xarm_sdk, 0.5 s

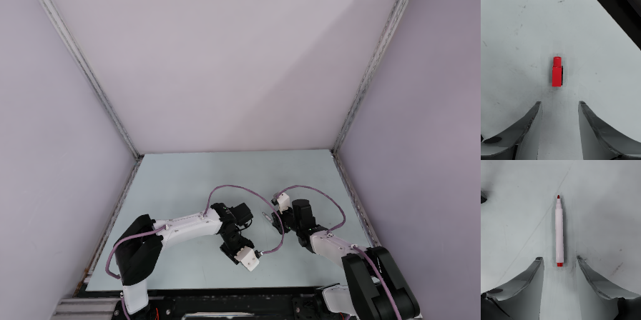R 306 -185 49, 63 50 -60, 61 -79 -1, 34. L 169 -21 53, -37 -33 -87, -67 74 1, 35. Camera -86 -54 864, 68 2 -74, -1 -100 -3
right.set_servo_cartesian([305.6, -185.5, 49.2, -179.0, -53.4, 36.9])
right.set_gripper_position(317)
left.set_servo_cartesian([168.6, -20.6, 53.3, 179.2, -29.6, -137.2])
left.set_gripper_position(332)

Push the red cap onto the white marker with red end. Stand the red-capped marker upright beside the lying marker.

right.set_servo_cartesian([331.1, -166.6, 27.7, -179.2, -53.9, 38.1])
right.set_gripper_position(320)
left.set_servo_cartesian([154.4, -37.1, 22.8, 178.7, -29.7, -138.9])
left.set_gripper_position(335)
